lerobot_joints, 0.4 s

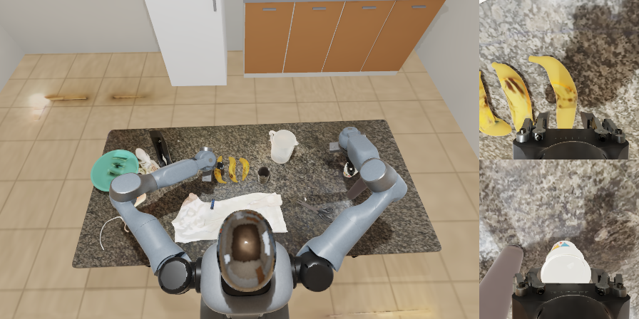R joints -118 -47 45 66 34 -15 -58, 514 -596 104, -3 -37 -93, 97 -22 6, 71. L joints 145 52 -97 -92 40 -26 46, 591 121 50, 40 -11 -91, 15 99 -5, 49. Camera -91 16 1280, 51 -2 -86, -4 -100 -1
{"right_j1.pos": -118.1, "right_j2.pos": -46.6, "right_j3.pos": 44.8, "right_j4.pos": 65.8, "right_j5.pos": 34.4, "right_j6.pos": -15.4, "right_j7.pos": -57.6, "right_grip.pos": 69, "left_j1.pos": 145.0, "left_j2.pos": 52.0, "left_j3.pos": -97.0, "left_j4.pos": -92.3, "left_j5.pos": 39.8, "left_j6.pos": -25.8, "left_j7.pos": 46.3, "left_grip.pos": 47}

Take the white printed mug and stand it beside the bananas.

{"right_j1.pos": -112.6, "right_j2.pos": -46.3, "right_j3.pos": 42.6, "right_j4.pos": 76.7, "right_j5.pos": 16.3, "right_j6.pos": -6.3, "right_j7.pos": -48.1, "right_grip.pos": 29, "left_j1.pos": 145.0, "left_j2.pos": 52.0, "left_j3.pos": -97.0, "left_j4.pos": -92.3, "left_j5.pos": 39.8, "left_j6.pos": -25.8, "left_j7.pos": 46.3, "left_grip.pos": 49}
